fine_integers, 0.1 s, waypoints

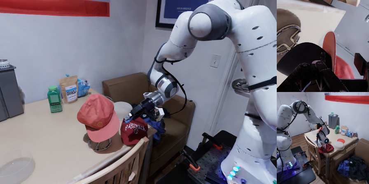R 498 211 198, 13 90 -41, -48 42 77, 55. Camera -54 625 691, 68 -59 -43, -63 -77 7
49790,21129,19850,-4999,23128,14327,5465

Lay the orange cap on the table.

49770,21399,19686,-4998,23126,14292,5452
